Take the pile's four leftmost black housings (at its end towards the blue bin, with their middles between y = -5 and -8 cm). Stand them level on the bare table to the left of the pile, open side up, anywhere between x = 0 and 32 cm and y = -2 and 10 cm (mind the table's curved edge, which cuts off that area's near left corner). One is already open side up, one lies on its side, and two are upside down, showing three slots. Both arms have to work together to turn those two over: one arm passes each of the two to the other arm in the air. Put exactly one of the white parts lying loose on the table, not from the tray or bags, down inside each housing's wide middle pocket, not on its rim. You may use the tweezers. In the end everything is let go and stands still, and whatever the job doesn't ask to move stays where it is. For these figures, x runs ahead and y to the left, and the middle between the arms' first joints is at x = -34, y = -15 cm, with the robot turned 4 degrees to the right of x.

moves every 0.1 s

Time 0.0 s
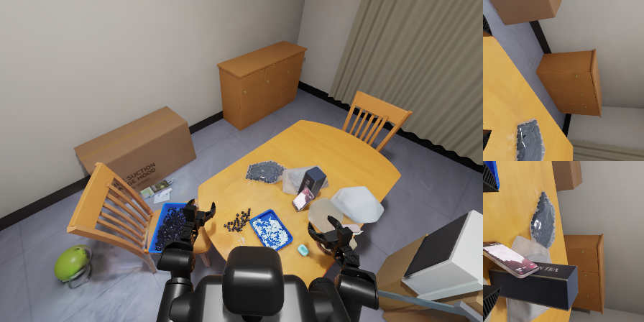C548 R588724360472525593596499529095e584750237 L453725386516525596599501483095e439758267

R485506501497498499460
R470512502493497497460
R449516517490494495460
R436518532488492494460e532507575
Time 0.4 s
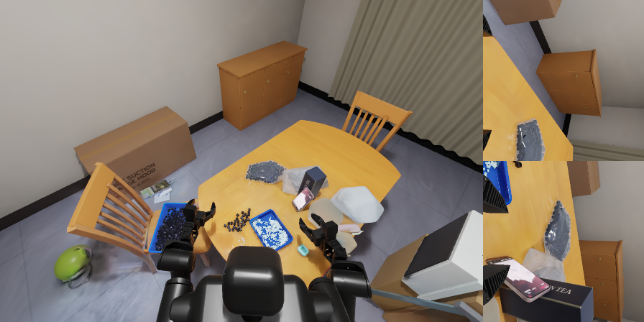C548 R574732364470538588594498533053e590750247 L453725386516525596599501483095e439758267

R429517529488491494463e527502583
R432518520488491493473
R434522505486492493486
R428527494483491491495e529473573
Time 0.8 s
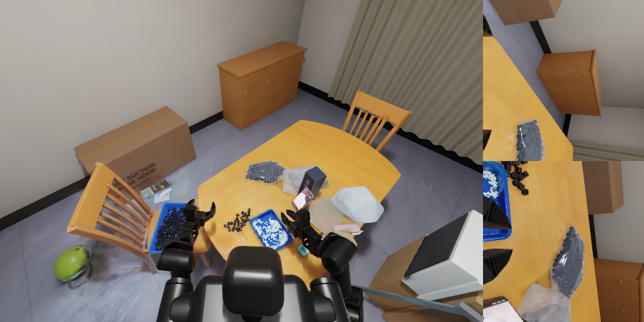C548 R552737371465550579591498541023e600748272 L453725386516525596599501483095e439758267

R419531474480490490500e533465569
R414536457477489489500e530461568
R422542446475491487500e521464562
R435546441476492486500e507472555
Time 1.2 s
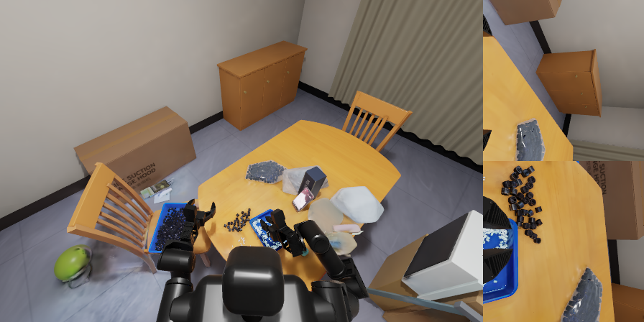C548 R525744360461565565586501551022e606740289 L453725386516525596599501483095e439758267

R454539457481494488500e497480544
R468524480489495492500e492486533
R486508497497498497500
R496502500
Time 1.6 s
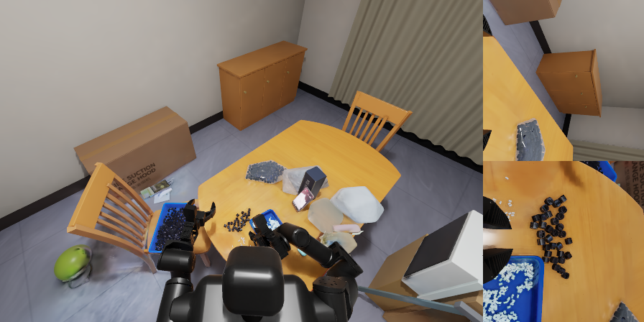C548 R514752352464576553583500555022e604735301 L453725386516525596599501483095e439758267

hold
hold
hold
R488508504
R475515508
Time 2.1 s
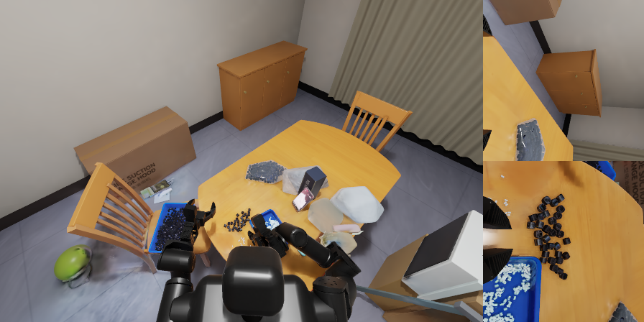C548 R511754354465576554584500555022e601737302 L453725386516525596599501483095e439758267

R459523510e472504518
R450527514e466503522
R453526513
R459523511
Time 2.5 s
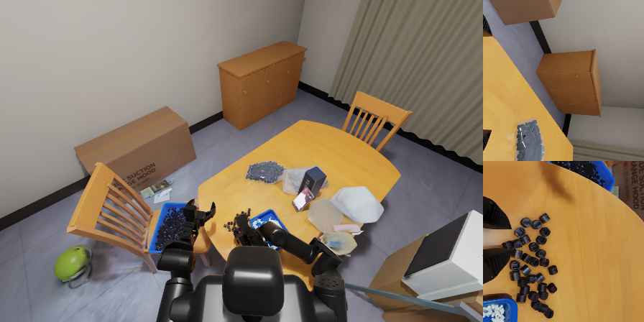C548 R492764359464576554583500555022e588739308 L453725386516525596599501483095e439758267

R470517509
R478513506
R489507504e494496508
R496502501e500495507
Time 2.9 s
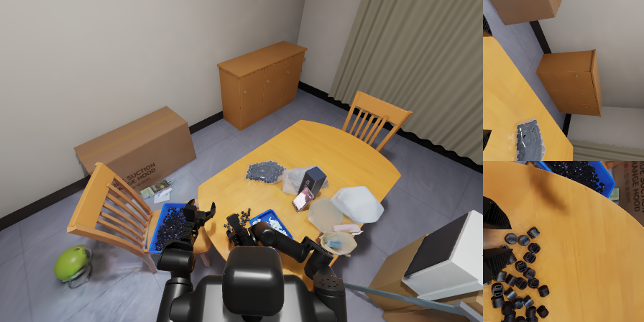C548 R485768361464576554583500555022e581740310 L453725386516525596599501483095e439758267

hold
hold
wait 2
R494504510499503500500
R488508520500507500500
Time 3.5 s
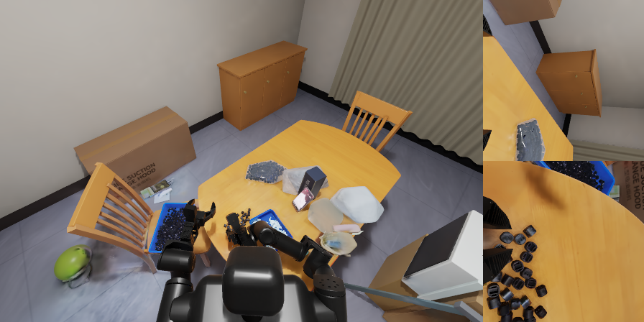C548 R483770364466577555585500552022e580739311 L453725386516525596599501483095e439758267

R487508522500507500500
R488508517499506500500e486494510
R494506511500503500500e495493509
R498506503
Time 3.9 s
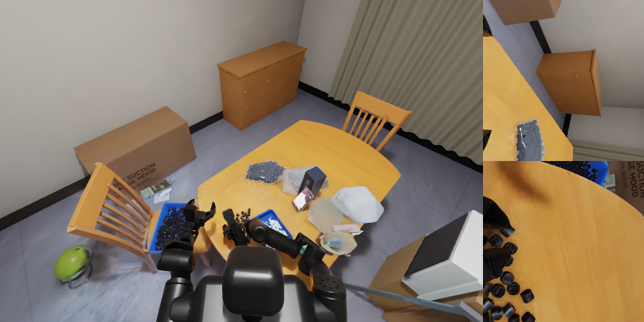C548 R479772370469577556588501547022e575738314 L453725386516525596599501483095e439758267

R501506501
R500506500
R500505499500501499488
R501503499500500499488e505494506
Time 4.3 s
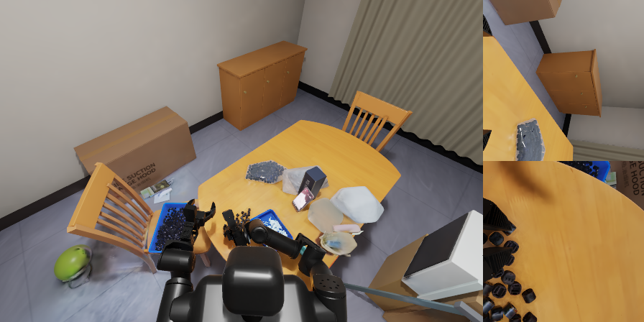C548 R479774370470577557589500547017e575738314 L453725386516525596599501483095e439758267

R499501499500500500491e505493507
R501500500500500500495
R500500499500500500495
R500500500500500500495
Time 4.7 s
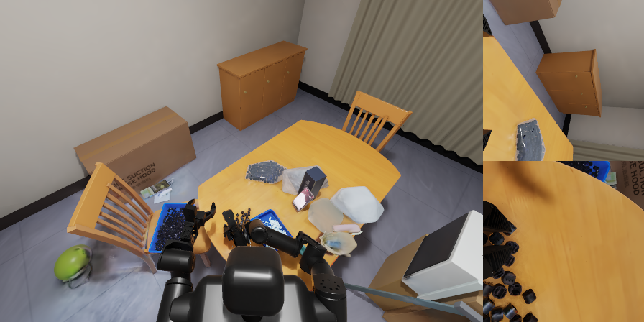C548 R480774370470577557589500546015e576736315 L453725386516525596599501483095e439758267

R500500500500500500505
hold
R499491500502499500500 L504500496498509495460
R500483500503498501500 L509501491497518490460
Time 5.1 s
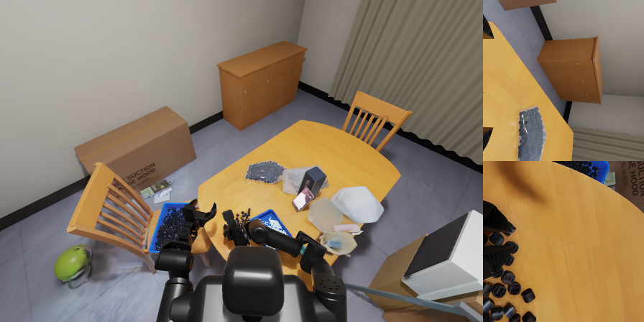C548 R479772370469576557588500547015e578736315 L457725384528525593596495472084e437757268

R500475499511491504500 L503500489496521487460
R502472500520485506500 L504501488494524485460
R505472493524482506500 L502500488494524484468e462489504
R505472488524481506500 L504500488495525484478e457486501
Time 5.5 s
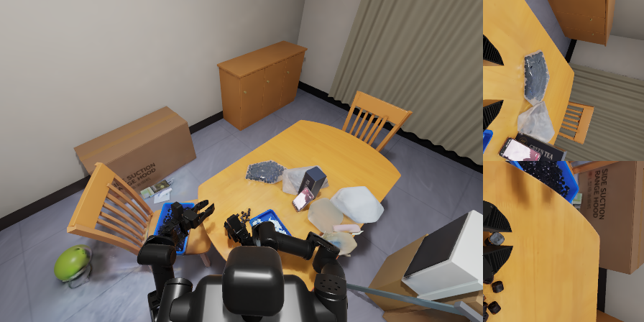C548 R480760370450553568576490564015e592733313 L462725378566520572574472439035e427754270

R507474483524481506500 L502504488494525485488
R509475482524481507500 L507504488493526484500
R510478480524481507500 L508503488494526484500
R511480480524481506500 L509503488494526484500
